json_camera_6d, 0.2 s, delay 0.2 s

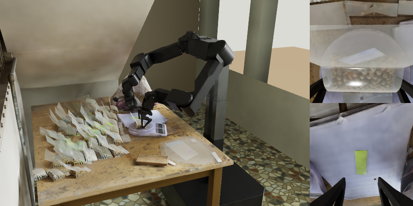R -152 34 2018, 19 91 36, -15 -34 93, 48. L -79 123 1852, -30 92 26, -20 -33 92, 100. Camera 808, 0 -94 -34
{"right": {"position": [-0.152, 0.034, 2.018], "rotation": [-0.969, 0.236, -0.072, -0.152, -0.340, 0.928], "gripper": 0.048}, "left": {"position": [-0.079, 0.123, 1.852], "rotation": [-0.933, -0.222, -0.284, -0.202, -0.331, 0.922], "gripper": 0.100}}

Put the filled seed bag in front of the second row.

{"right": {"position": [-0.151, 0.035, 2.018], "rotation": [-0.969, 0.236, -0.072, -0.152, -0.340, 0.928], "gripper": 0.050}, "left": {"position": [-0.085, 0.133, 1.855], "rotation": [-0.932, -0.206, -0.298, -0.217, -0.340, 0.915], "gripper": 0.100}}
